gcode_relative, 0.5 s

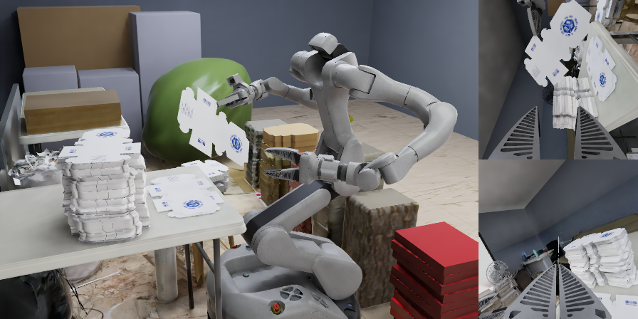R 381 -157 346, 77 64 1, 57 -69 -45, 1. L 339 263 240, 72 -70 -1, 0 1 -100, 69. Camera 965 1687 814, -32 -88 -34, -94 34 0

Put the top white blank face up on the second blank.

T1 G91 G1 X-18.0 Y-7.9 Z-40.1 A28.9 B22.4 C14.3 S0.0
T2 G91 G1 X0.0 Y0.0 Z0.0 A0.0 B0.0 C0.0 S70.1
